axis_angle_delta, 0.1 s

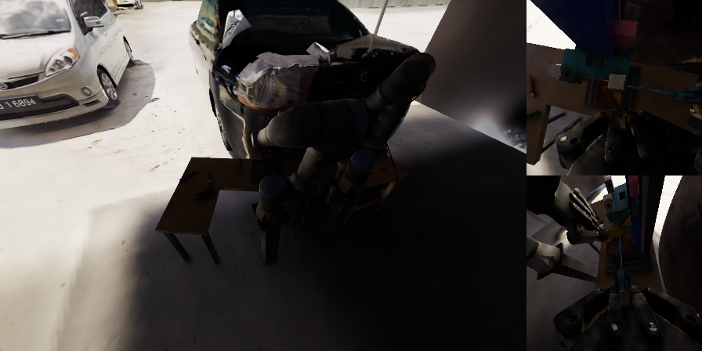R 326 -51 695, 0 63 -78, 89 -36 -29, 16. L 330 89 700, 25 3 -97, -19 -98 -7, 9. Camera -509 482 1448, 66 -24 -71, -35 -94 0

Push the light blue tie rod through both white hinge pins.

right position: 0.0 0.0 0.0; gripper: 0.0
left position: 0.2 0.0 0.4; rotation: 0.07 1.00 0.00 2.3; gripper: 0.0
